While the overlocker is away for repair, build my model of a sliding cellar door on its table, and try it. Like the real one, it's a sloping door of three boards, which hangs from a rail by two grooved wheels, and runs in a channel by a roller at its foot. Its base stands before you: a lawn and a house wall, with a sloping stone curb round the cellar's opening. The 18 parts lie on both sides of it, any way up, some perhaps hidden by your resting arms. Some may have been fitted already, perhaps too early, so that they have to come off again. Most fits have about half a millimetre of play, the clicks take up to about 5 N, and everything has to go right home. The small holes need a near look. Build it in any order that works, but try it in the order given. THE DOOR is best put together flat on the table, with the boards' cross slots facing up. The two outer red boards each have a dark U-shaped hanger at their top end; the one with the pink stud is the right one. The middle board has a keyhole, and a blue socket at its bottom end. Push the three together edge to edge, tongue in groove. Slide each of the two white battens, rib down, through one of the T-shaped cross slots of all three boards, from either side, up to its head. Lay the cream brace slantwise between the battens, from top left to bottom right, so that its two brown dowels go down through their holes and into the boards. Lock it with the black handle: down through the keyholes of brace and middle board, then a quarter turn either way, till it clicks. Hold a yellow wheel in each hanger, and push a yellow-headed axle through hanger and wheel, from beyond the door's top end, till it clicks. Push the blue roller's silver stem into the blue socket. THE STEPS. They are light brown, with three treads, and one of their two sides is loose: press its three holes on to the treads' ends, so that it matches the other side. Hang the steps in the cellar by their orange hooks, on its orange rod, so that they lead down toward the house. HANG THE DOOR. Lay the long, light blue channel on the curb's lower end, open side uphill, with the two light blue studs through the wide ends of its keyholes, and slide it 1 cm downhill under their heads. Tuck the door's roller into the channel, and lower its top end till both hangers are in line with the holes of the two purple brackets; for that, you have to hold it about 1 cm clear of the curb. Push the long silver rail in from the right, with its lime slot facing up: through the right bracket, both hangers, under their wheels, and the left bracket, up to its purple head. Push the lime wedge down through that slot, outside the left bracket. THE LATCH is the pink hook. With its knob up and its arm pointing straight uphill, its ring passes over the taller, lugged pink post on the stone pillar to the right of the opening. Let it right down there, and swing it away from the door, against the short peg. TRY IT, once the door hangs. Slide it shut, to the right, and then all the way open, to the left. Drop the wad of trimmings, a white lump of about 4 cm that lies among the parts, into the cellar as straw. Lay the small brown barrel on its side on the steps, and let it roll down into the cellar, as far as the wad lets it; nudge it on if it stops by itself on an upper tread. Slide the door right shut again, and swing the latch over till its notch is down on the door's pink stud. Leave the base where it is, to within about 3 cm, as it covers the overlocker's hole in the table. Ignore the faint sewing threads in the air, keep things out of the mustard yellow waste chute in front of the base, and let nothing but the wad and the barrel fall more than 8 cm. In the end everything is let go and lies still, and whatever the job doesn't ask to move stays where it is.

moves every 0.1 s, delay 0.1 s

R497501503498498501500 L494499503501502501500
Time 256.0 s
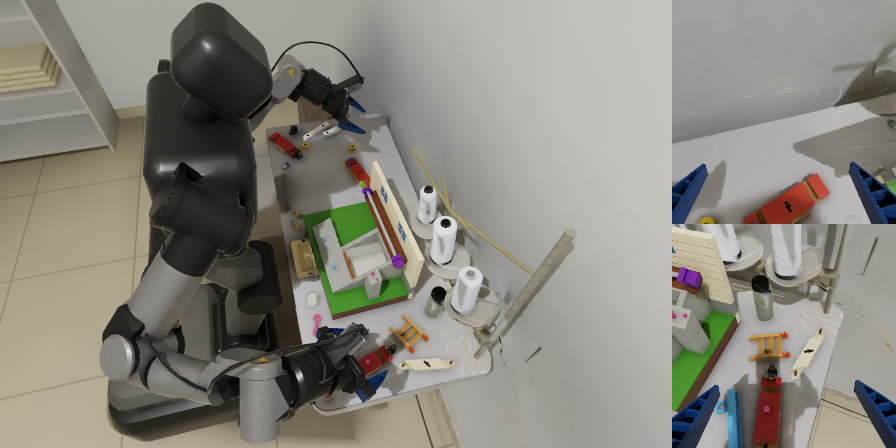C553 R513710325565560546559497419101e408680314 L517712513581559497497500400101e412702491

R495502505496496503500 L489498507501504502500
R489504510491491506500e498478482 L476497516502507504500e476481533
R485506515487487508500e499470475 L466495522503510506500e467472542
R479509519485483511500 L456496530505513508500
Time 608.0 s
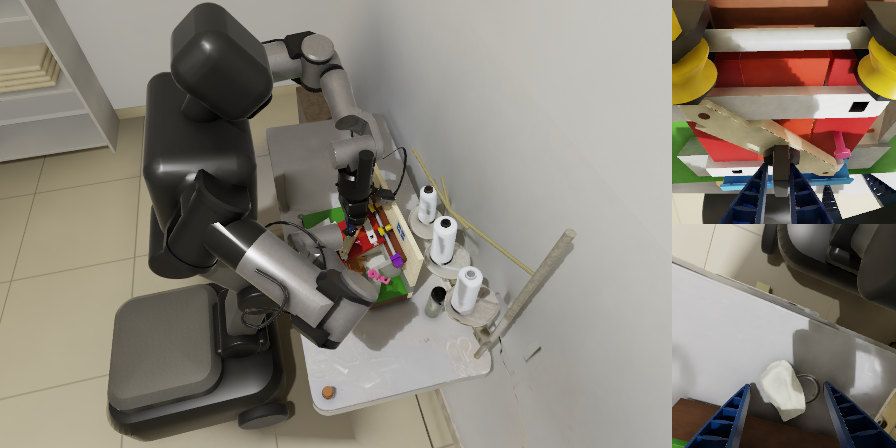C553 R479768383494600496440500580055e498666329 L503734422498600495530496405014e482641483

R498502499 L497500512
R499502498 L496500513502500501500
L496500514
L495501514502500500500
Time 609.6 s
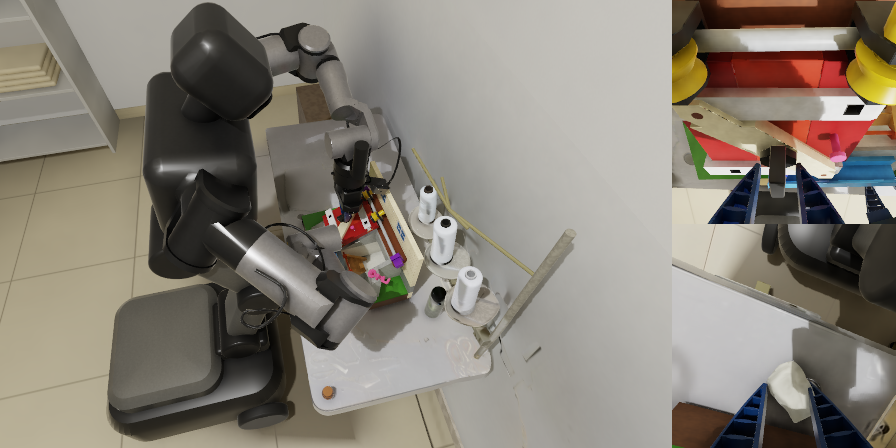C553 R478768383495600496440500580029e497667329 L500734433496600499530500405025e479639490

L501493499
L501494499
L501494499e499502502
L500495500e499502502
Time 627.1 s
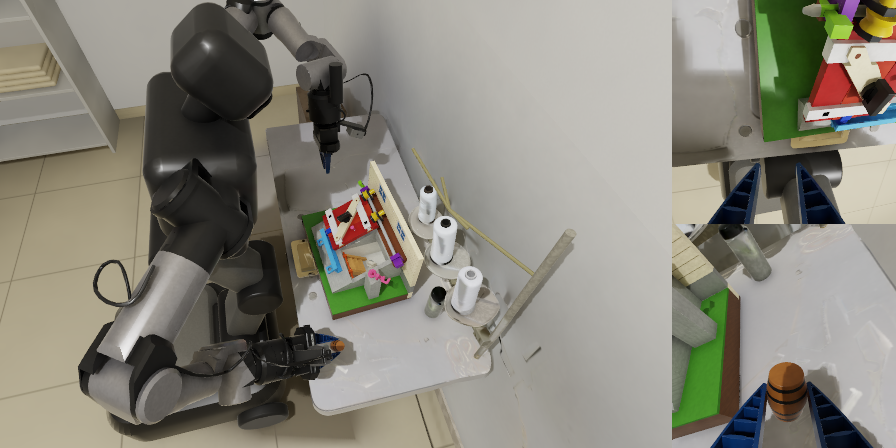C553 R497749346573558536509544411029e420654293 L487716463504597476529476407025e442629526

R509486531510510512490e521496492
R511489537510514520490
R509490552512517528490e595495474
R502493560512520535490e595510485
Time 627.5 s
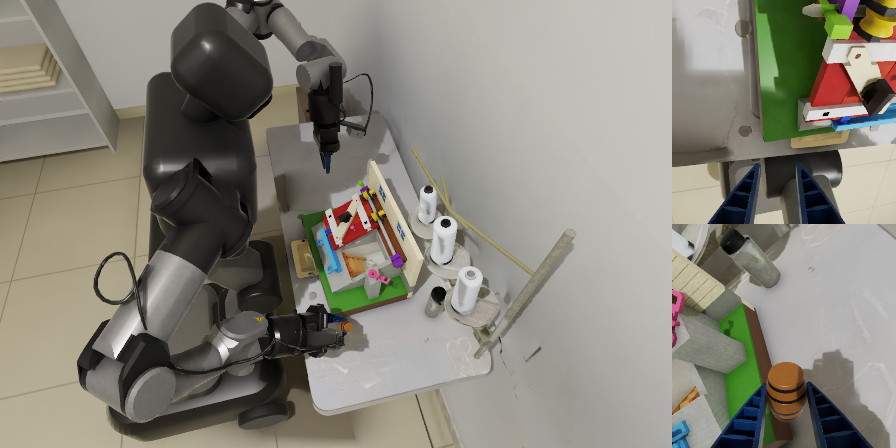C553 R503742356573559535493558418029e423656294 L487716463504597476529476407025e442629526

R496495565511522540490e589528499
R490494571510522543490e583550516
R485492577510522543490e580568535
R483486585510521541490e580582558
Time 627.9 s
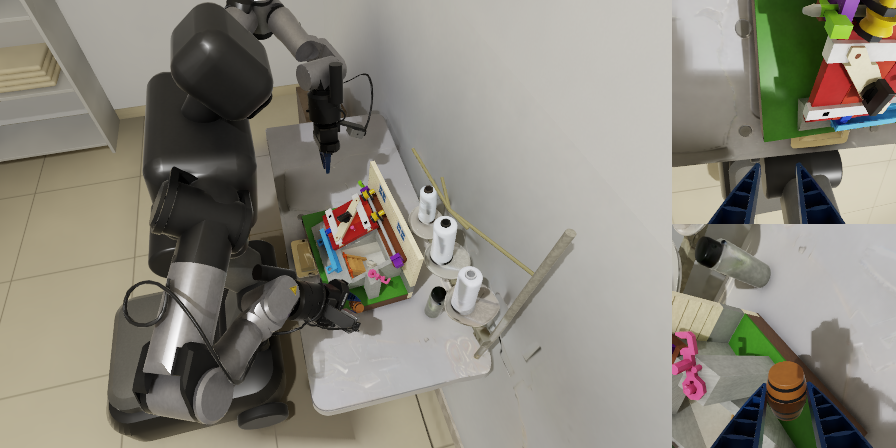C553 R508742369560576523451559436029e445668298 L487716463504597476529476407025e442629526

R486479589510520537490e581583579
R493476585508519530490e578568590
R503478574506519523490e570544591
R511488553504514513490e547518564
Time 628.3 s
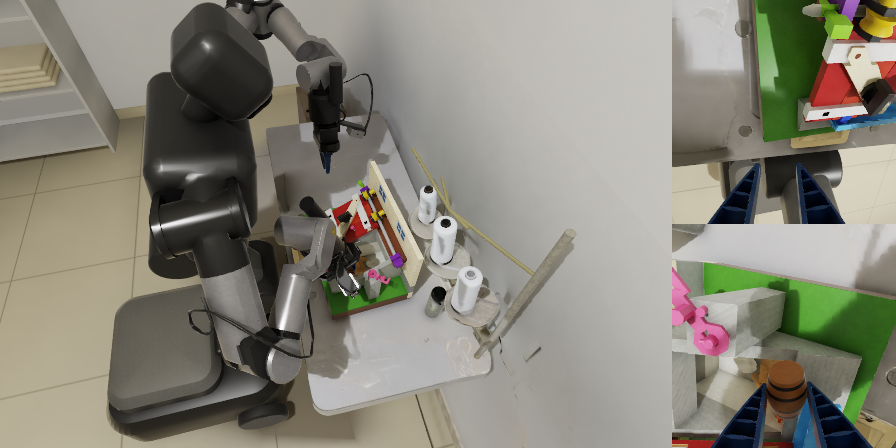C553 R504737397529594517414533463029e466689320 L487716463504597476529476407025e442629526

R511501532501510508490
R506509515500506504490
R504509508e512492500
R501506501e511491495
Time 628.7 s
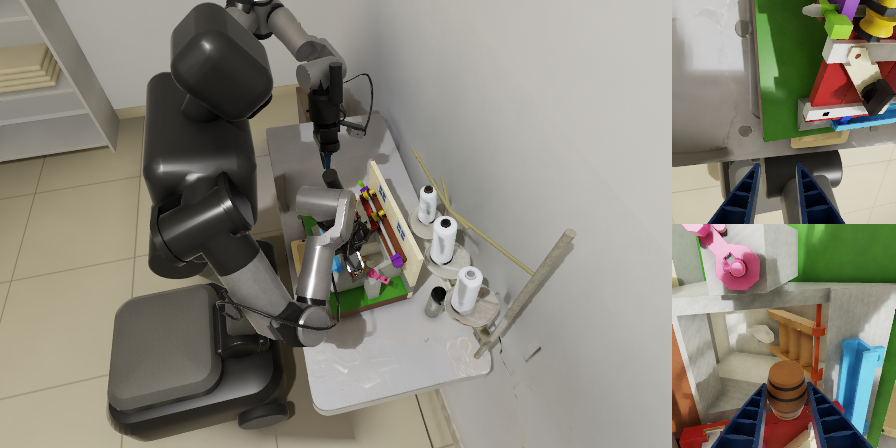C553 R507739406524596517408528472029e476693334 L487716463504597476529476407025e442629526

R502502498
hold
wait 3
R501506501
R502511502
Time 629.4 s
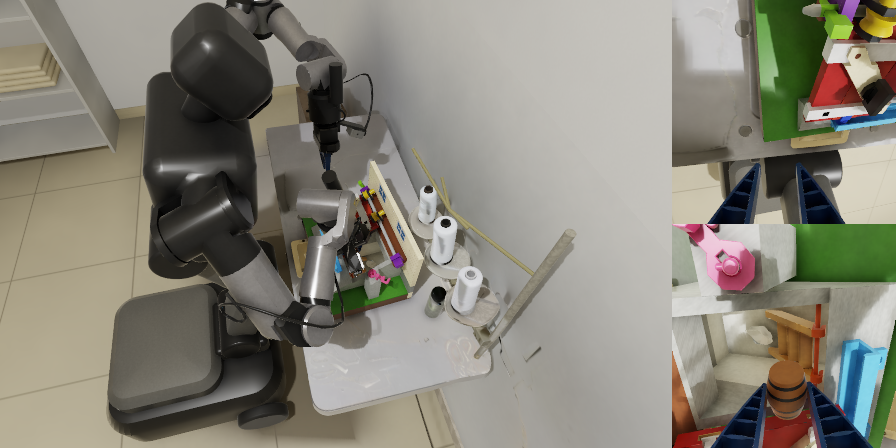C553 R508740406525596517408528472029e478691333 L487716463504597476529476407025e442629526

R501512502500500502490e506494497
R500511502e509492496
R503509500
R501508500
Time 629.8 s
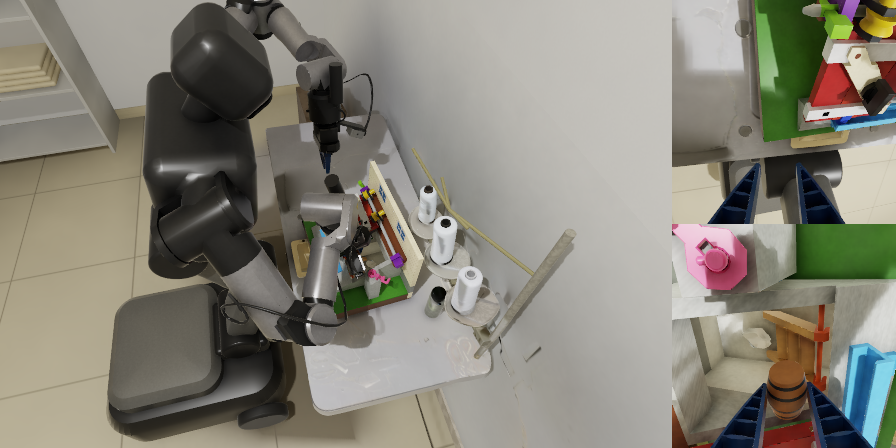C553 R508744407523596517408527472029e479690332 L487716463504597476529476407025e442629526

R501507500
R501507500e506494497
R500507501e507493497
R502506499
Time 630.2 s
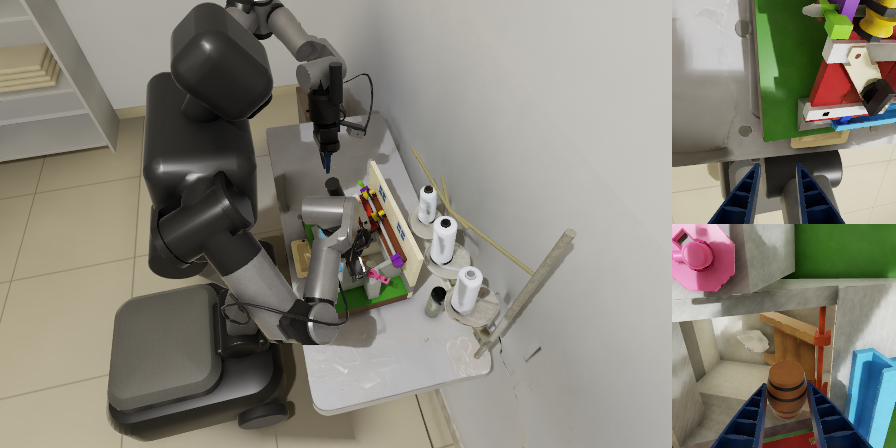C553 R508747407523596517408527472029e480689332 L487716463504597476529476407025e442629526

R501506500
R502505500
R501505500
R500504501
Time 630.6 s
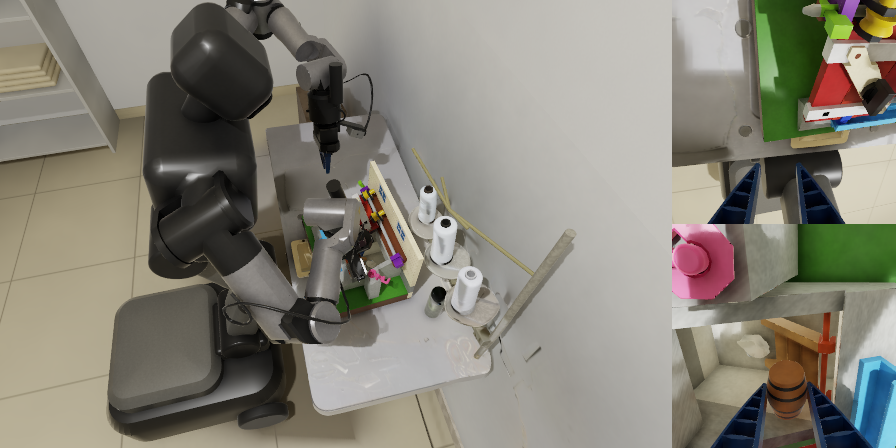C553 R509749407523596517408527472029e481688331 L487716463504597476529476407025e442629526

R500504501e505496499
R499503500e506494498
R501503499
R501503500
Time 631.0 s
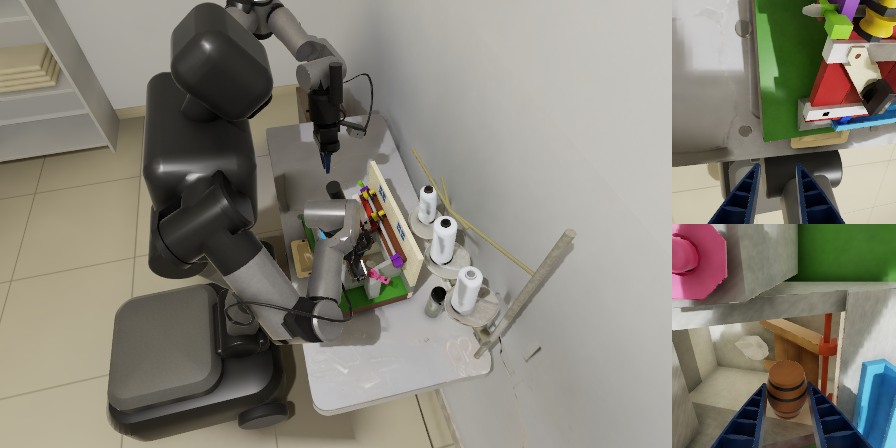C553 R509750408523596517408527472029e482687331 L487716463504597476529476407025e442629526

R501504500
R500504501
R500504501
R500504501
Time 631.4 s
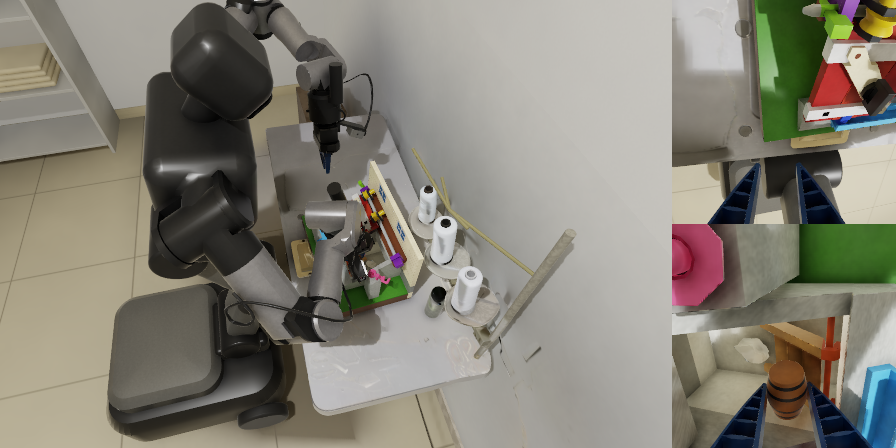C553 R510752408523596517408527472029e482687331 L487716463504597476529476407025e442629526

R500503500
R499503500
R499503500
R499502500500499500514
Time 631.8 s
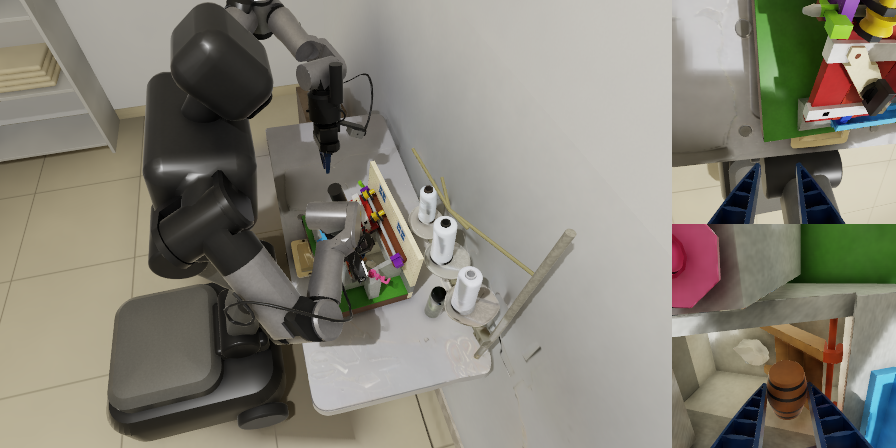C553 R510753408523596517408527472029e482688332 L487716463504597476529476407025e442629526

R499501500500499500509
R500501500499500500506
hold
hold
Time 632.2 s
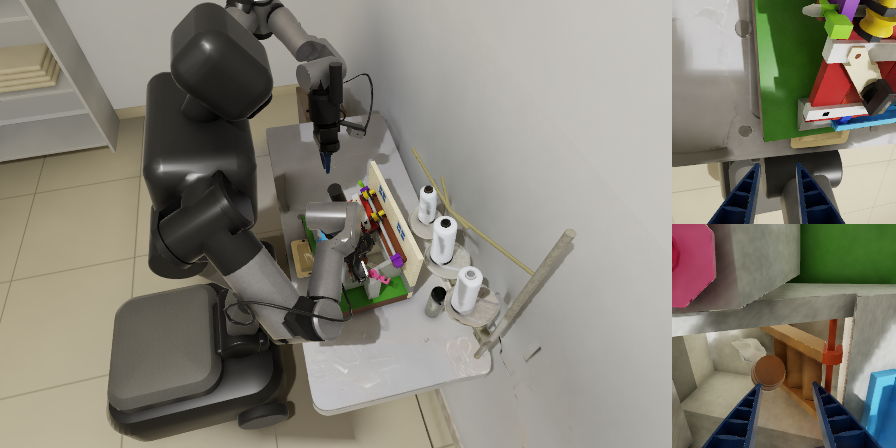C553 R510753408523596516408527471037e482688332 L487716463504597476529476407025e442629526

hold
hold
hold
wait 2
R498498499501507502462
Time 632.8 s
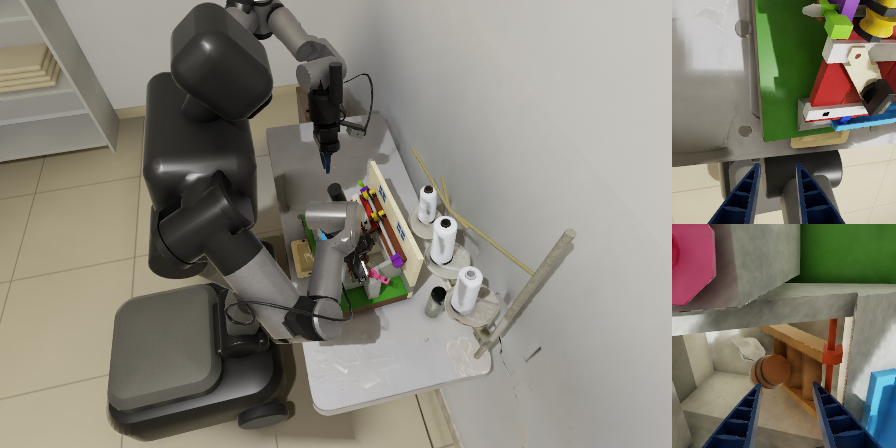C553 R510753408523596516408527471037e482688333 L487716463504597476529476407025e442629526

R497497498501515503462
R496498500501517503478
R496499501501517503500
R497500500501517504500
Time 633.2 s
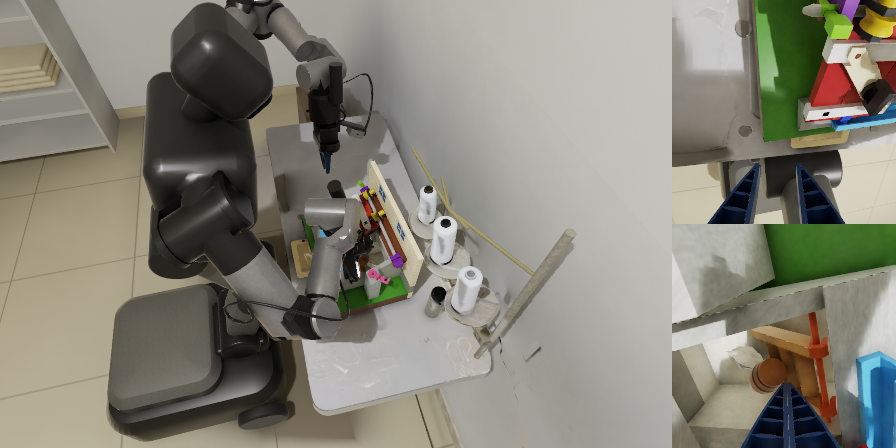C553 R509752407522597511403523495000e480690335 L487716463504597476529476407025e442629526

R498501500501517504500
R498501500501517503500e502501506
R497501500501517503500e504499505
R499501499500509502500
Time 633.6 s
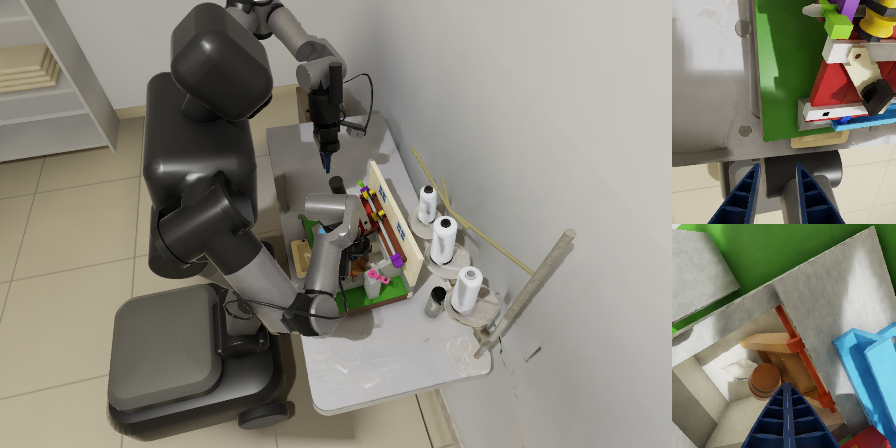C553 R508753407520598507404518521000e479692338 L487716463504597476529476407025e442629526

R499503501
R500503501
R501503501e507493497
R501504500e509492496
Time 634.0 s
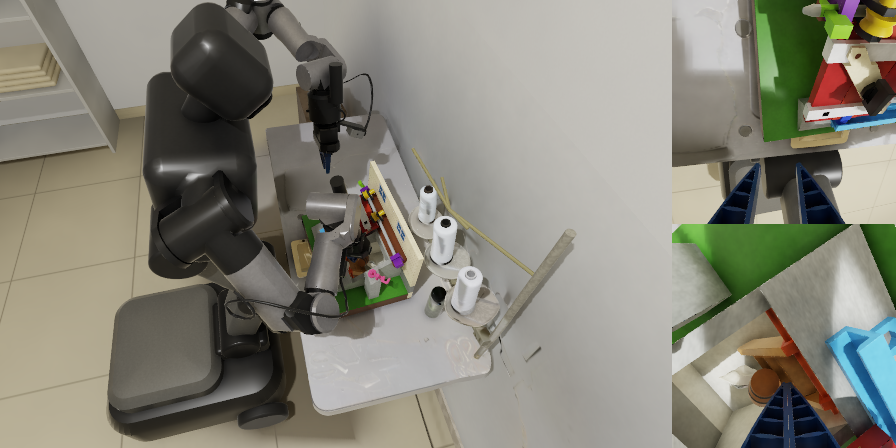C553 R508754408519598507404517523000e480692339 L487716463504597476529476407025e442629526

R502503499
R500502500
hold
hold
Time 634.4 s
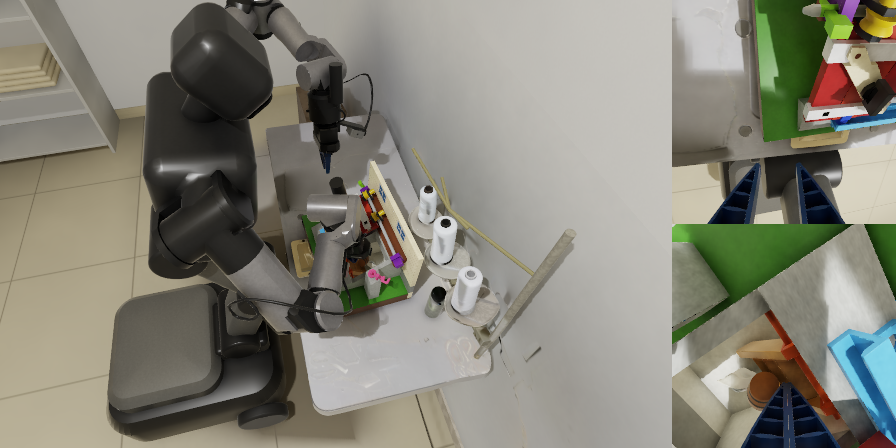C553 R508755407519598507404517522000e482690338 L487716463504597476529476407025e442629526

hold
R501501500
R503502500
R503502500
R504501500
R503501500e508493498
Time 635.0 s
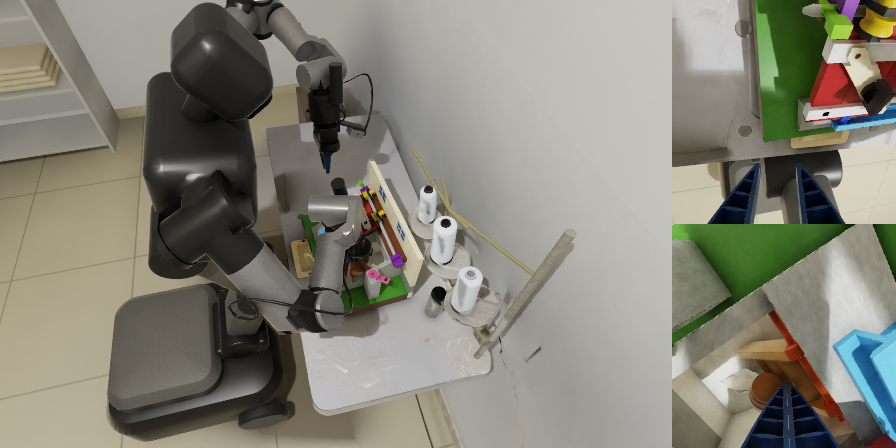C553 R509755407519598507404517522000e483690338 L487716463504597476529476407025e442629526

R503501500e509492498
R504501499
R504502500
R504502500
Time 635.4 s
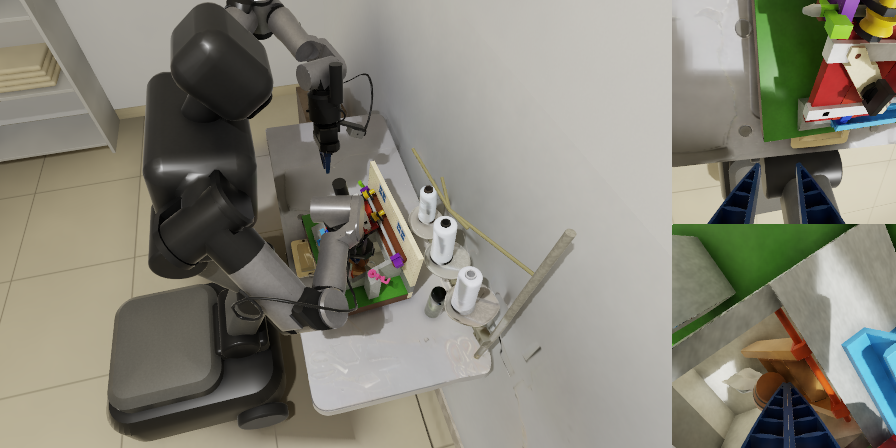C553 R511756407519598507404517523000e485688338 L487716463504597476529476407025e442629526

R502502500
R502501501
R503501501e507494500
R503502501e507493500
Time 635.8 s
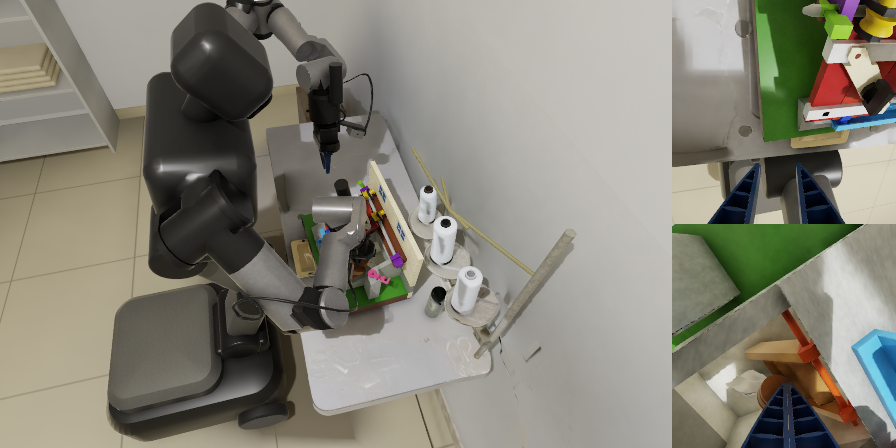C553 R511756408519598507404517523000e485687338 L487716463504597476529476407025e442629526

R505502499
R503502500
R503502501
R503502501
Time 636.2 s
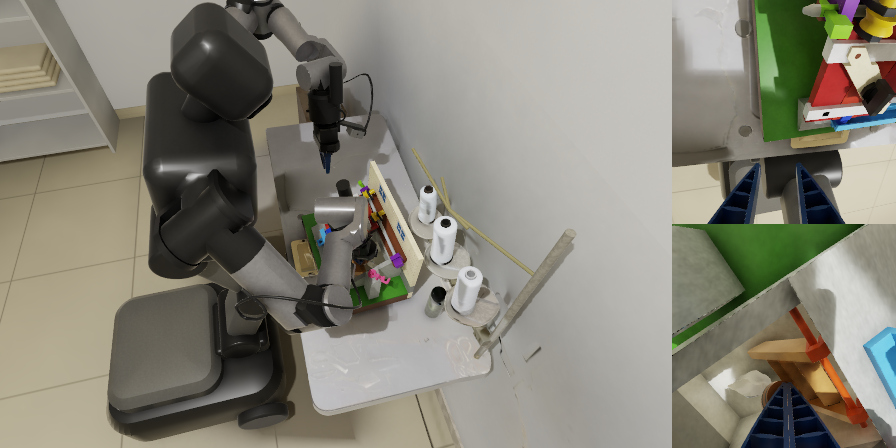C553 R513757408519598507404517523000e487686338 L487716463504597476529476407025e442629526

R503502501
R503502501
R502501501
hold
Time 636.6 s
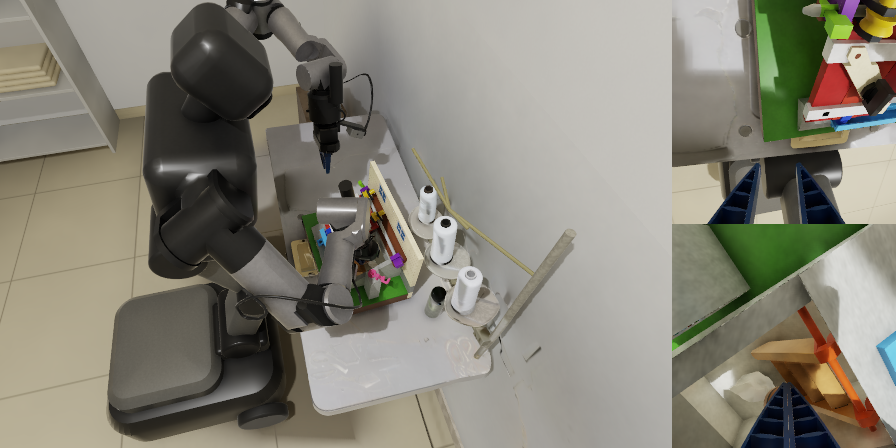C553 R514758408519598507404517523000e487686338 L487716463504597476529476407025e442629526

hold
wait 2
R498489500500500499514
R496478499500500499510
R494464499500499499526
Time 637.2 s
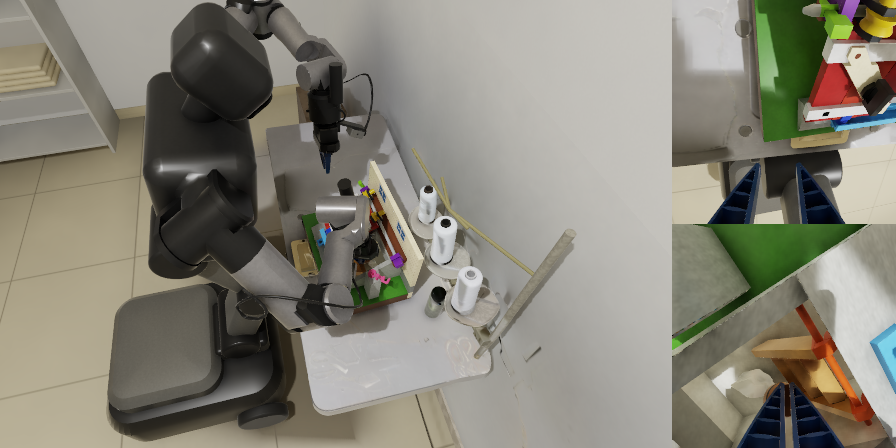C553 R513754408519598507404518522011e488685338 L487716463504597476529476407025e442629526

R493456497500500499520
R494457499501500499510
R495462499e518478497
R498478499e514481497
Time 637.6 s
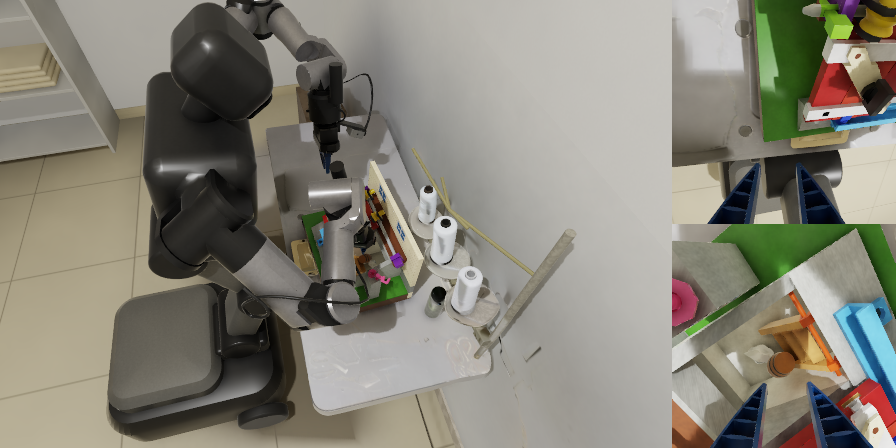C553 R509737407519598507404516523030e491681338 L487716463504597476529476407025e442629526

R503492498
hold
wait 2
R500497497 L502501495501500500500
R501494495 L505502490502500500500
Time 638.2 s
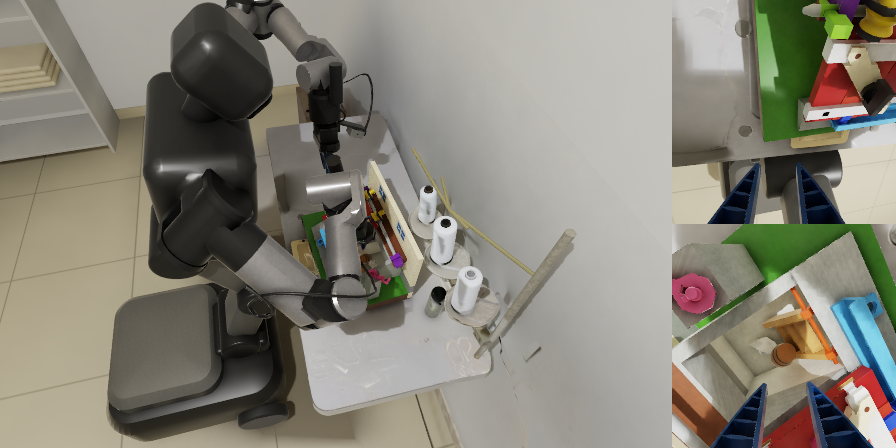C553 R509735406520598507404518522030e495676336 L487716462504597476530476408025e444630525

R502494497e509484494 L504502492
R503495495501501499500e510479491 L504502493502500501500
R505494492500501498500 L505502490503500501500
R504494491500502498500 L507502487503500500500
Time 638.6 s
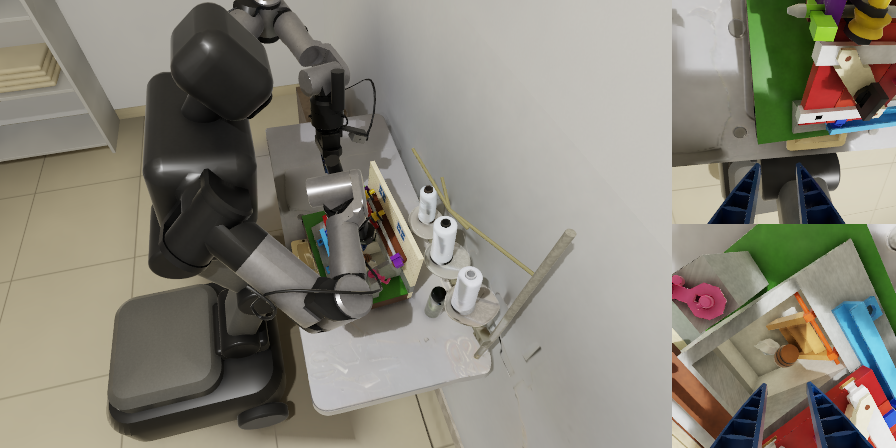C553 R510733404521598507405519524030e497671333 L489717458503598479530479407025e449631523

R504494492501502499500 L507503488503500501500
R504494491501502499500e505481487 L507503489503501501500
R503494492501502499500e506478488 L506502490503500500500
R506494490501502497492 L506502489503500500500
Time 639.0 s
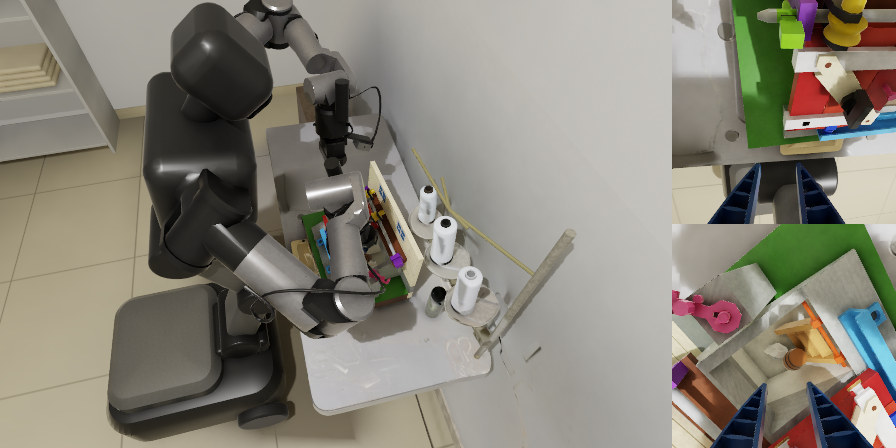C553 R512730400522597507406520527030e497667329 L491718453502599483530483406025e457633518

R505495490502503497492 L506502488503501501500
R505496489502503498500 L506502488503500501500
R505496489502503498500e498487486 L506503488503500500500
R505496489501504498500e498486487 L507503489503500500500
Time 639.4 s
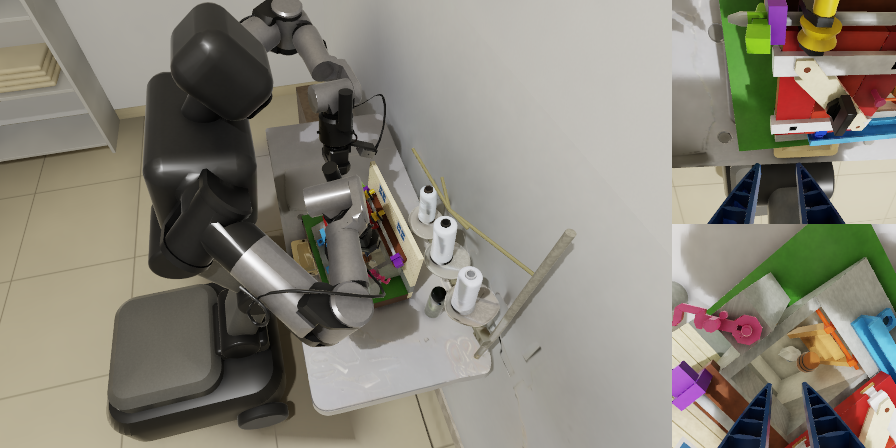C553 R514729396526596509408522532022e496663324 L493719448500599487530488405025e463634512

R505496488501503498500 L507502489503500501500
R505496489502503498500 L507502488503500501500
R505496489501503498500 L505502489503500501500e512507486
R505496490502503498500 L504502491e510507488
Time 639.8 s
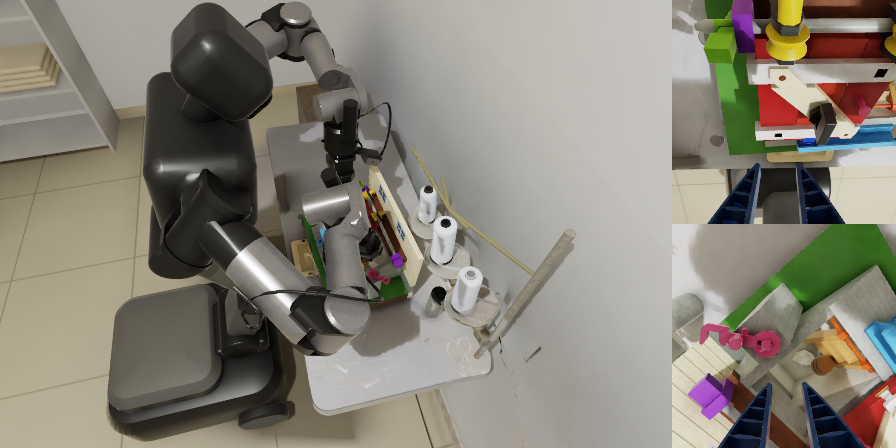C553 R516727392529595509410524536022e495658319 L496720443499600492530492405025e469635506

R506497489503504497500 L505502490502500500500
R506497486502505497500 L505502491
R505497487502504498500 L506502491502501500500
R506497487503504497500 L506502492503500501500
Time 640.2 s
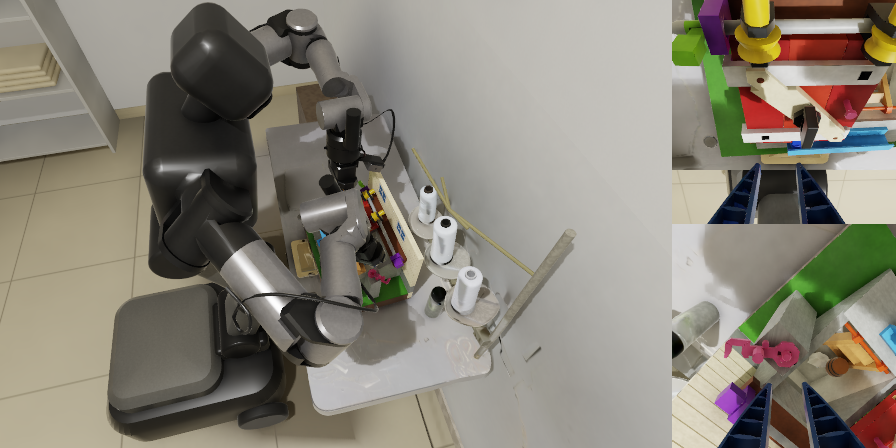C553 R518725387533594511413526542022e491655313 L497721439498600494530494405025e473637501

R506497486503504497500 L505502491
R504497487502504498500 L504502491502500501500
R505497490501503498500 L503502494
R504498491501503498500 L503501496502500500500
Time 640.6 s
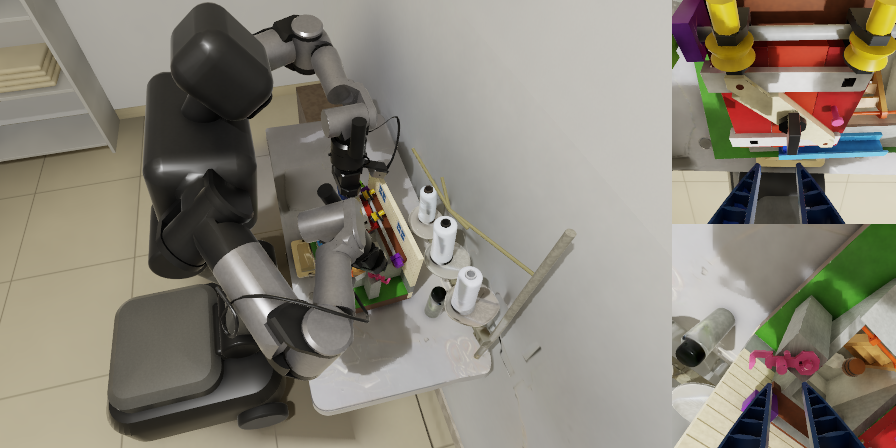C553 R520724382537592512416527548022e487652308 L499722435497600496529497404025e476638496

R504498491502503498500 L502501498
R503498492502502499500 L502500497
R504498492502502499500 L502501498
R503498493502502499500 L502501499
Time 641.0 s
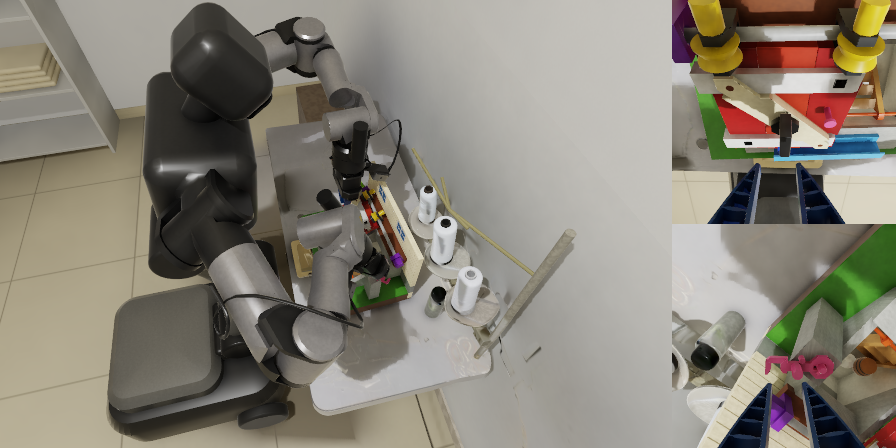C553 R522723379539591513419528551022e485649305 L500723434497600497530498404025e477638494

R503499493501502498500 L502500499501500500500
R503499494501502498500 L502500499
R501499495 L501500499
R502498495501502499500 L501501499
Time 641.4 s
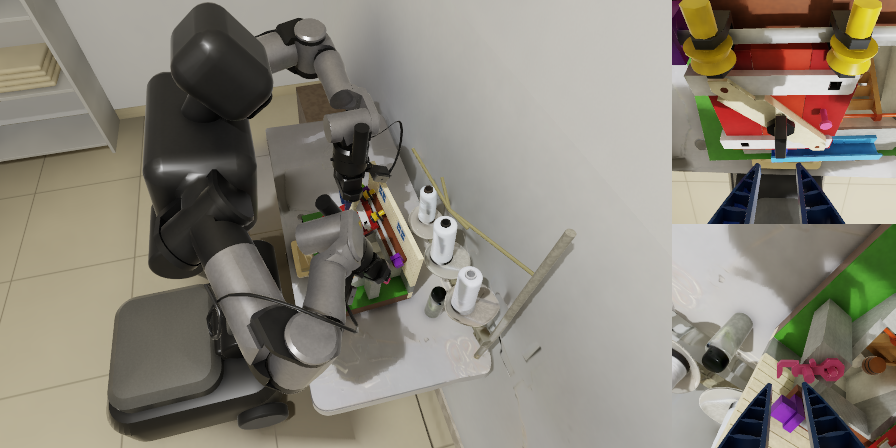C553 R523723376541590514421528554022e482647302 L500723433497600498529499404025e478638493

R502498496 L501501499501500500500
R502499496
R502499497501501499500 L502500500
R501500497
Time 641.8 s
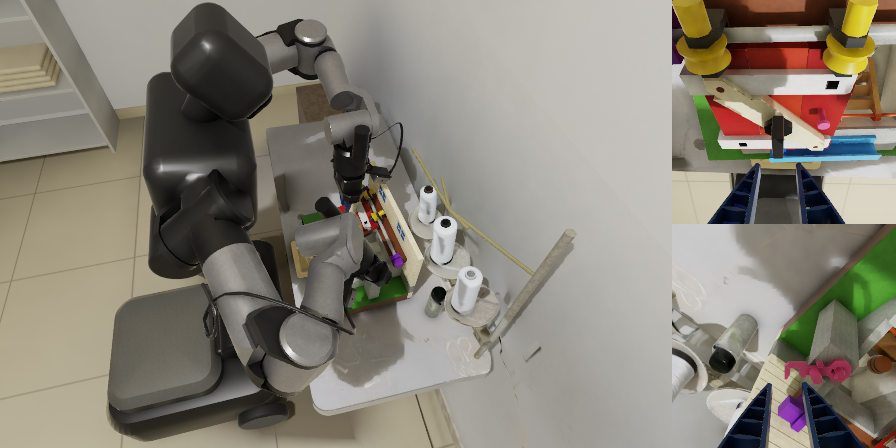C553 R524722375543589514422529556022e481645301 L500723432497600498529499404025e478638492

R501500498
R502499497
R502499497501501499500
R502499496
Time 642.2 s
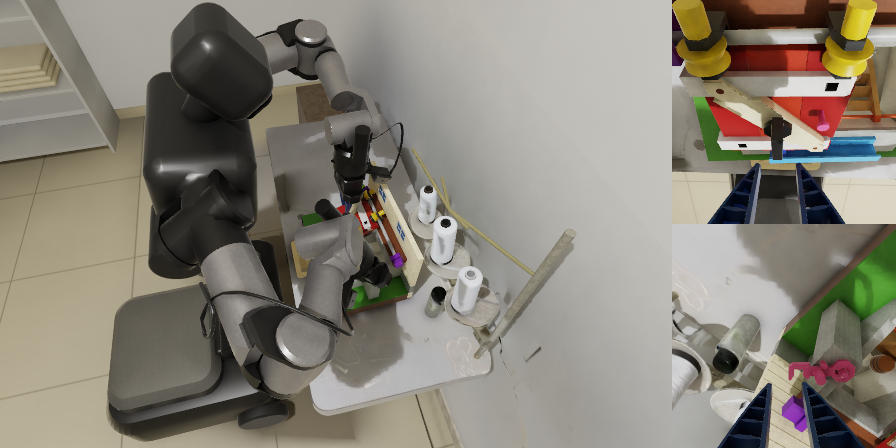C553 R524722374543589514423529557022e480644300 L501723432497600499530500404025e478638492

R501499497501501500500
R501499497
R502499496500501499500
R502499496501502499500
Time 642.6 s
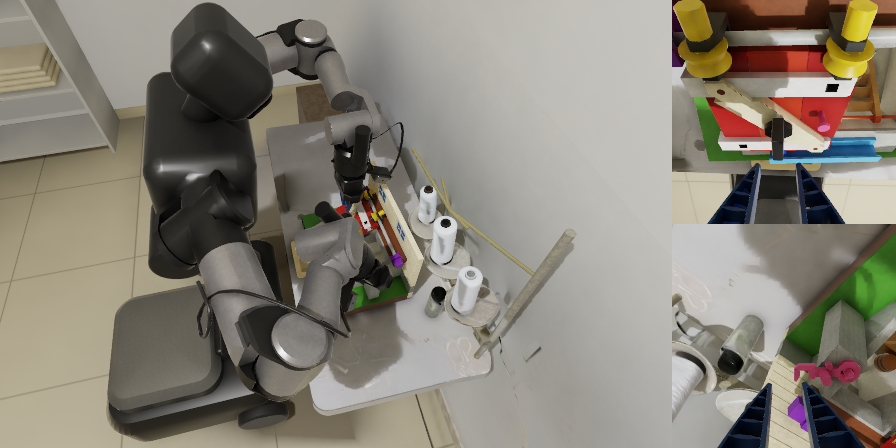C553 R525722372544589514424529558022e479642300 L501723433497600499530500404025e478638492

R501500498
hold
hold
hold
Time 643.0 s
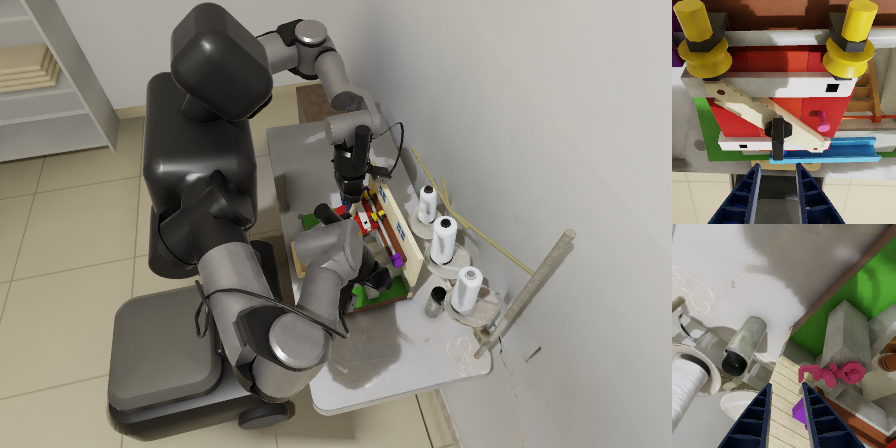C553 R525722372544588515424528559022e478642299 L501723433497600499530500404025e478639492

L499510500
L499521500
L497527499501499501489
L497527499501499501489
L501515488498500501494
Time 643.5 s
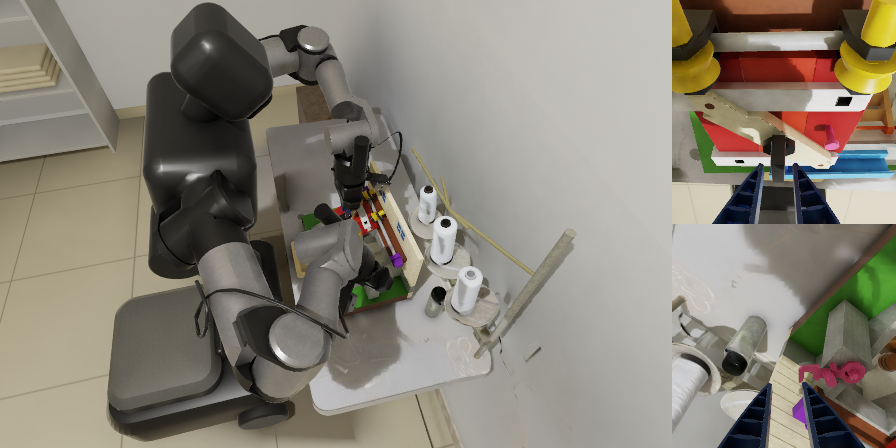C553 R525722372544588515424528559022e478642299 L501732432497600500529501404015e479643490

L505505478497499500500
L508500472496499499500
L508499471496500499500
L508499472496500499500e504510484
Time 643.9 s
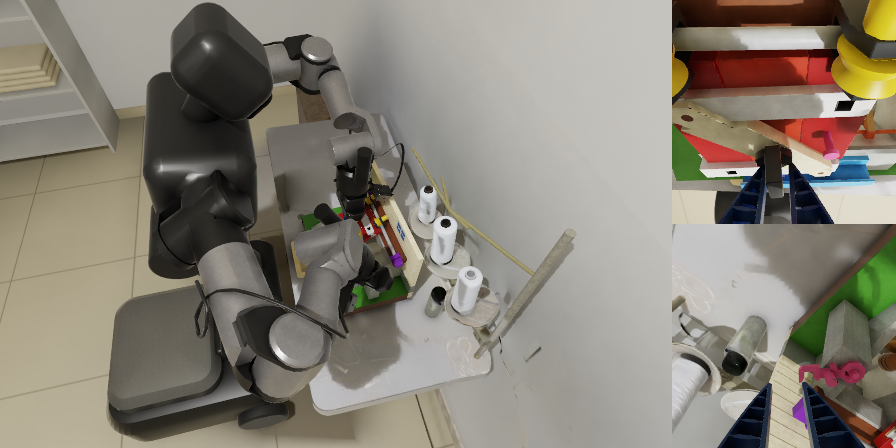C553 R525722372545588515424528559022e478642299 L503734423498600496530497405015e481646484

L508499471496500499500e503511484
L507500472496500499500
L507500472496500499500
L508499472496500499500
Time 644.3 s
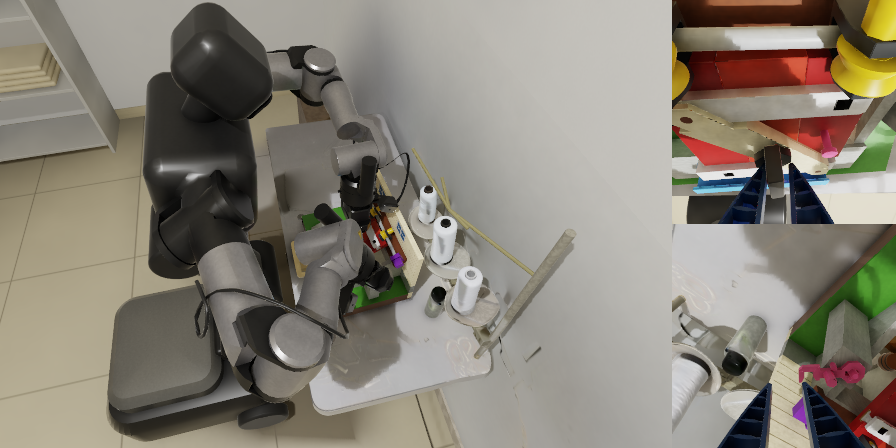C553 R525722372545588515424528559022e478642299 L506734412499600491530492405015e482649477

L509499473496500499500
L505499483
L503499490
L503499491
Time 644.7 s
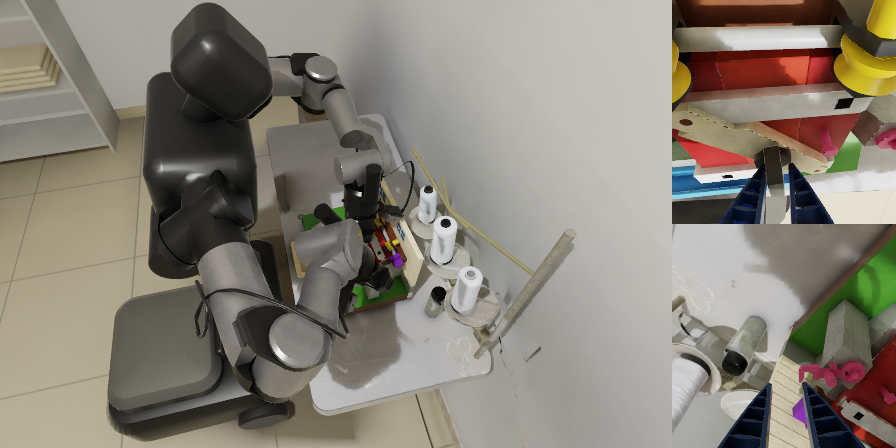C553 R525722372545588515424528559022e478642299 L509734405500599489530489405015e483650472

L501498493
L500498497
L499499502499499500511
L498499505499499500511
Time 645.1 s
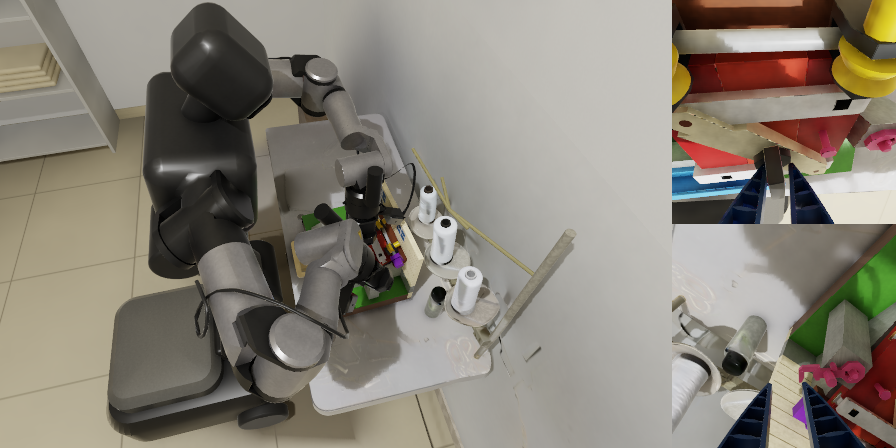C553 R525722372545588515424528559022e478642299 L509734404500599488529489405019e483650471

L499487506500499500506
L499475504
L501481500
L501494500
